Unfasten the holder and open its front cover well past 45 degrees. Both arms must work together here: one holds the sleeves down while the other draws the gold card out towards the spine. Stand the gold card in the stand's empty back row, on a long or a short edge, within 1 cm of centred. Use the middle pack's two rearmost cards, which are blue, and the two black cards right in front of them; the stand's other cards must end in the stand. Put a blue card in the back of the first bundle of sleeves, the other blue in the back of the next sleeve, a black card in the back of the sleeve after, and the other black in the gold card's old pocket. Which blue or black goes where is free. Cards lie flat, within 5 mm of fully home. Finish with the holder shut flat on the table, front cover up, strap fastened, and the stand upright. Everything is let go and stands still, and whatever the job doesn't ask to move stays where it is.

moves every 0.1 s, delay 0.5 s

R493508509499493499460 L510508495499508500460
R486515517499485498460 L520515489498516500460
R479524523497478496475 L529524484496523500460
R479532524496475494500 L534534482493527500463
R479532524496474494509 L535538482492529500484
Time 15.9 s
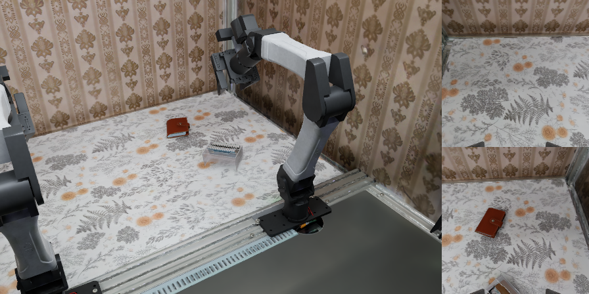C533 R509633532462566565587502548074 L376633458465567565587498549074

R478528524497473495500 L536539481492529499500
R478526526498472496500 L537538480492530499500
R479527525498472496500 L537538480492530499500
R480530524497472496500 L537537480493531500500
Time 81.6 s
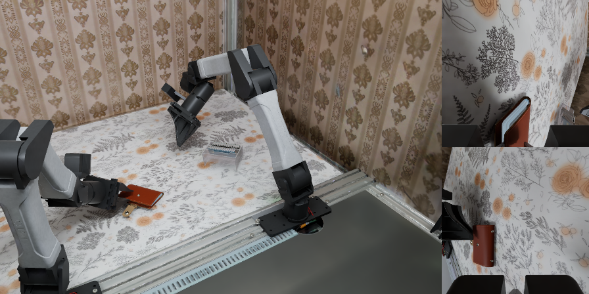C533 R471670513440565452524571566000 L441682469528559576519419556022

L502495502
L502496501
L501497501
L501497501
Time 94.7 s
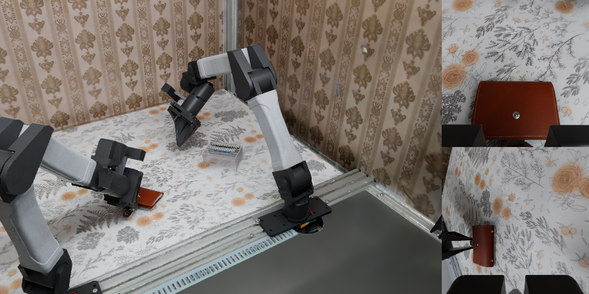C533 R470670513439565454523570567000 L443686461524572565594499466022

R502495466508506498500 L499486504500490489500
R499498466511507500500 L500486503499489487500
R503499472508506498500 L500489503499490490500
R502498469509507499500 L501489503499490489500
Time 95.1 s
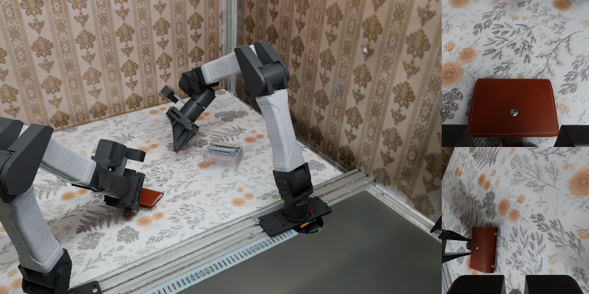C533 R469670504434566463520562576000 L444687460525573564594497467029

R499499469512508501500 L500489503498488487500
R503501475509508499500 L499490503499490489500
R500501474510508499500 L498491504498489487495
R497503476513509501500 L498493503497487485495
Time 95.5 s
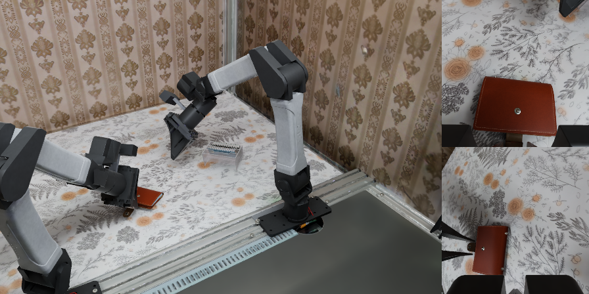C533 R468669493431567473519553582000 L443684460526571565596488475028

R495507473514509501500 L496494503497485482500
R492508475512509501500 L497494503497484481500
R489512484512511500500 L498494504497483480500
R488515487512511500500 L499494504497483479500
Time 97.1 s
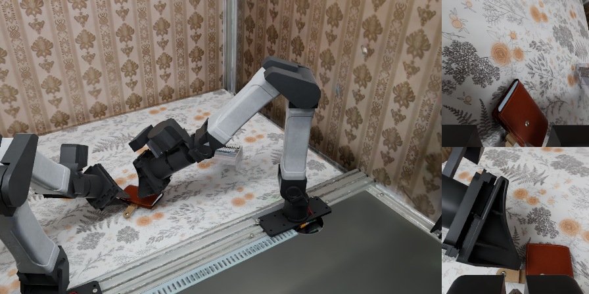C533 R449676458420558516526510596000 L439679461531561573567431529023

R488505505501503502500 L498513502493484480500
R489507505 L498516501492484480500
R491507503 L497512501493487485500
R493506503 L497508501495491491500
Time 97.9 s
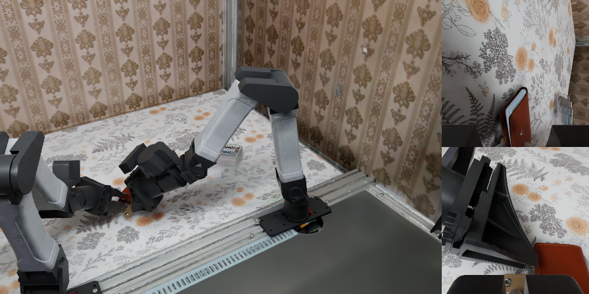C533 R444684456421556526531500595000 L439680462530553579526416547023

R501515503 L496501504
R503516504 L497500504
R505515504501501497500 L497500503
R506515503501501496500 L498499502
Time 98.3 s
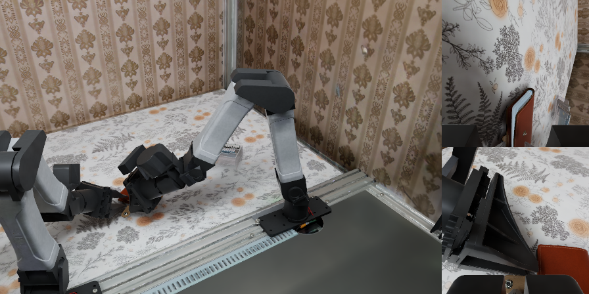C533 R443685456420554526531501595000 L439681462530554579519416550023

R507515503501501496500 L498499502
R506515503501501496500 L499498502
R506515503501501496500 L500498502
R506515503501501496500 L500499501
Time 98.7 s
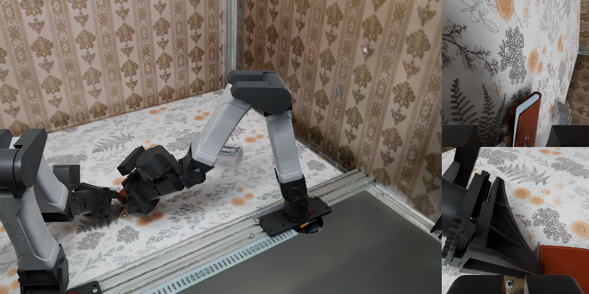C533 R441685456419552526531501595000 L438681462529554579517416551023

R507515503500501496500 L500498501
R507514503500501496500
R507514503500501496500
R508514503501501496500
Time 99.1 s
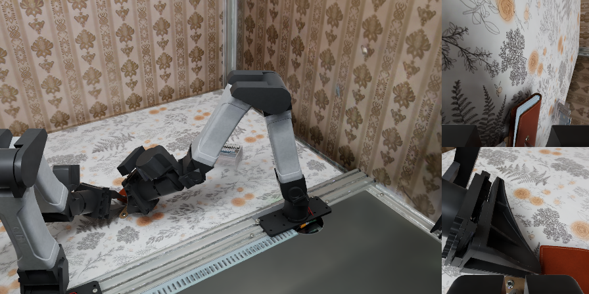C533 R441685456419552526531502595000 L438681462529554579517416551023

R508514503501501496500
R508514503501501495500
R508514503500501495500
R508513503500501495500 L501499505
R508513503501501495500 L502499508
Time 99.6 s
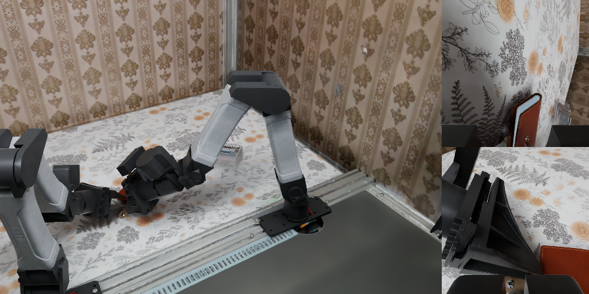C533 R441685456418552526531502595000 L438681463529554579517416551023

R508513503501501496500 L504499511
R508513503501501495500 L504500512
R508514503501501495500 L505501511
R508513503500501495500 L506501511
R508513503500501495500 L507501511
R508513503501501496500 L507501511
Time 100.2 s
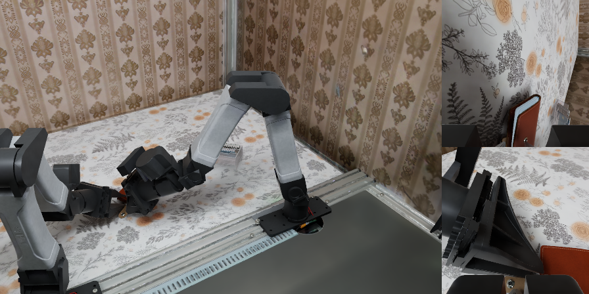C533 R441685456418551526531502595000 L438681464528554579517416551023

R508513503501501496500 L505500509
R508514503501501495500 L504500505
R508514503500501495500 L504501503
R508513503500501495500 L504499502
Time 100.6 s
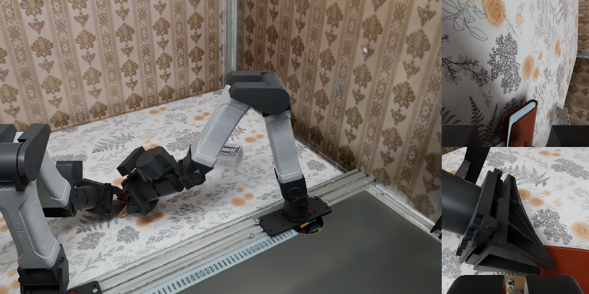C533 R441685456418551526531502595000 L438681467528554579517416551023

R508513503501501495500 L504496503498501500500
R508513503501501495500 L505493504
R508513503501501495500 L505489504
R508513503500501495500 L505490503
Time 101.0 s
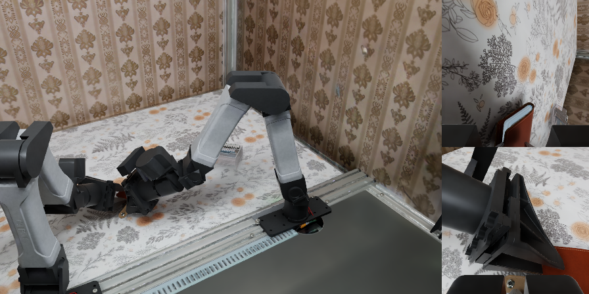C533 R441685456418551526531502595000 L439681469528554580517416551023

R508513503500501495500 L504491504
R508513503501501495500 L504494503
R508513503501501496500 L504495502
R508513503501501495500 L504495502
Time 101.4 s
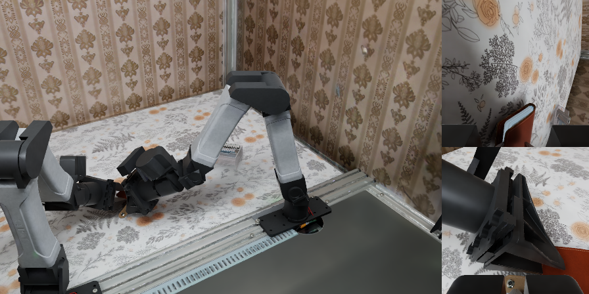C533 R441685456418551526531502595000 L439681469528556578517417554023

R508513503500501495500 L504496501
R508513503500501495500 L503496501
R508513503501501495500 L502497501
R508513503501501495500 L501498501
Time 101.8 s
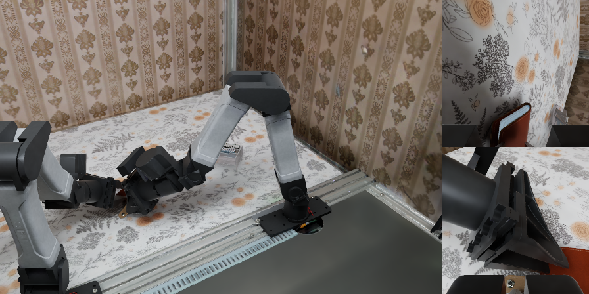C533 R441685456418551526531502595000 L439680470528556578517417553023

R508513503501501495500
R508513503500501495500
R508513503500501495500
R508513503501501495500
R507511502501501495500
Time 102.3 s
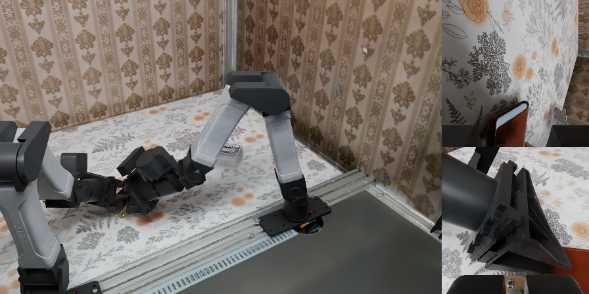C533 R441685456418551526531502595000 L440679470528555578518417552023

R506509502500501495500
R505506502500501496500
R501501502
R500500500500500500500
R500500500
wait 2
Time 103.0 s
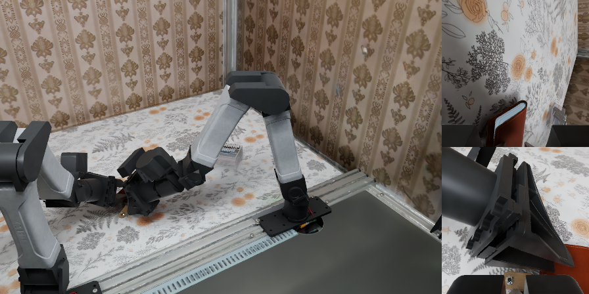C533 R442687456419553526531501595000 L440679470528555579518417552023

R501498500 L500505499
R502496500 L500509498501500500500
R502494499 L498510493
R503491499 L497517484496500500500
R503489499 L496520478494500500500
R503486499 L495516478495500500500
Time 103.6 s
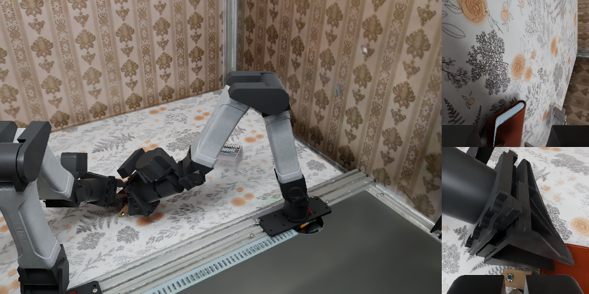C533 R442687456420553526531500595000 L440679470528555579518417552023

R504482498 L494509479497500500500
R505477497 L494506480
R504473496500500503500 L495504479494500501488
R502468496500500505500 L497503479490501502488
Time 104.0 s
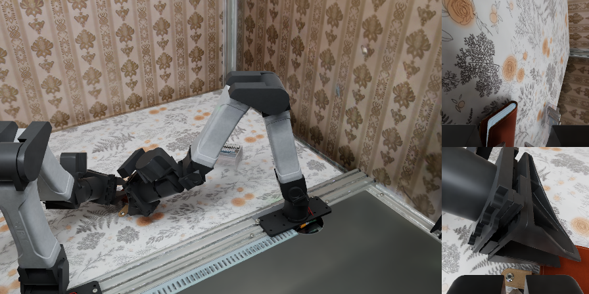C533 R442687456420554526531500595000 L440678471528552581518414548023

R503465499499501506500 L498498483491501503500
R506464500499501506500 L497490492494502504500
R512465506493500505500 L497487500500507509487
R518467513487500504500 L498489504505513514488
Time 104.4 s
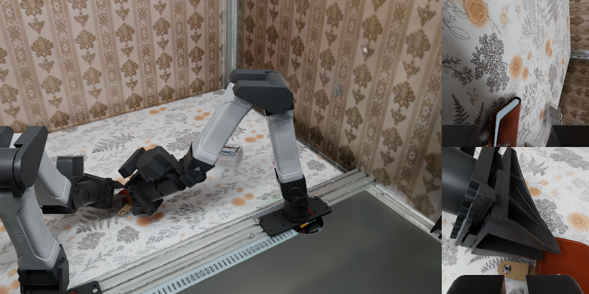C533 R445687456423557527531498595000 L439677467527553581517415550019

R522467518482499503500 L499495503507517517500
R524467520480498504500 L500500500506520519500
R514472508484497505500 L500502499504516514500
R514474505484495505500 L501502499504517514500
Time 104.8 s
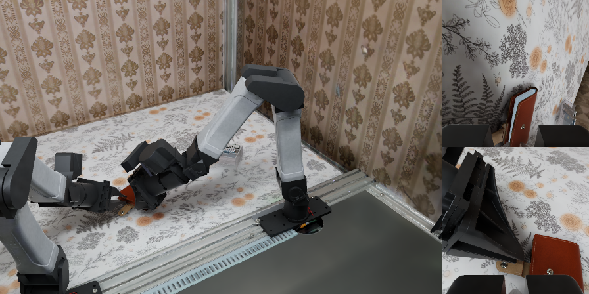C533 R448682457423558527532498595000 L439677461527563573518423561006

R519475507482494503500 L503503499504519515500
R515475508486496504500 L503504498503516512500
R512472510486495506500 L504505499503517513500
R514472513484494505500 L504507497502519515500
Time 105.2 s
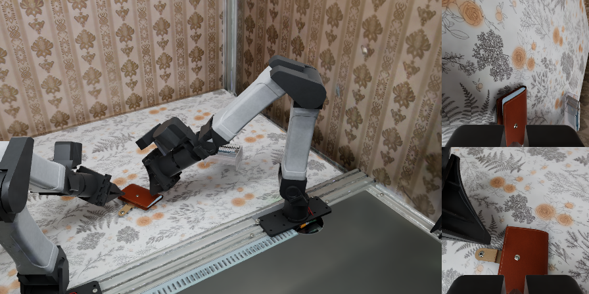C533 R457676466426564522536510593000 L438674462527563572537424553000

R514473525481495504500 L504506498503522517500
R505468530480494508500 L504504500505523518500
R496469533481492509500 L504505500505523518500
R497478533480491507500 L504506499504523519500
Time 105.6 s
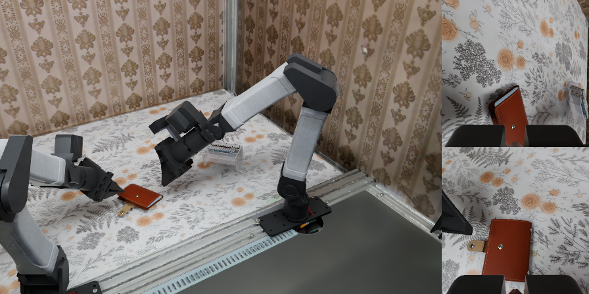C533 R464674471429569512537524590000 L438672463529563572553427543000

R495482521486491508500 L502507498502518514500
R494481523488492509500 L500507500503517514500
R495480525488492508500 L500507500503516514500
R494482529491494508500 L501507499502515513500
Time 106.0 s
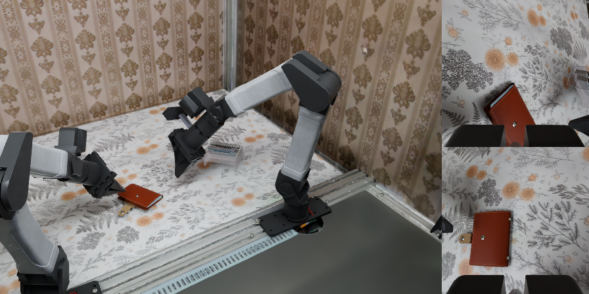C533 R472673481432574498542541581000 L439672463531566569571436529000

R494483528493495508500 L500507500502514512500
R495483523495495508500 L498508501501512511500
R494483524496496507500 L498508501501510510500
R495485522498497507500 L498508500501509509500
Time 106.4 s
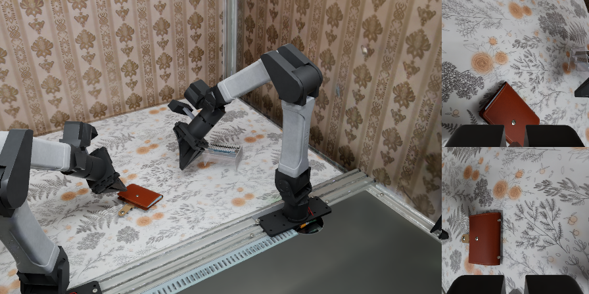C533 R475673489435573479541557571000 L440671463533567566583446514000

R494485519499497507500 L498508500500507508500
R495486517500498506500 L498508500499506507500
R495486515501498506500 L498508501499505506500
R494487512502499506500 L499507501501510510500
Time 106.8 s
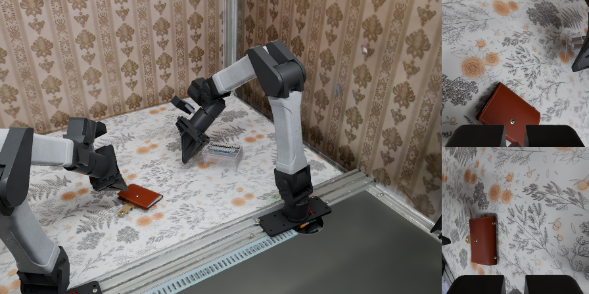C533 R476673496435569468541567563000 L441671463535569564589454501000

R494487510503499506500 L499507501502515514500
R494487508503499505500 L500506501503519518500
R495487508503499505500 L499506503504520520500
R495487508503500505500 L498506503505521520500
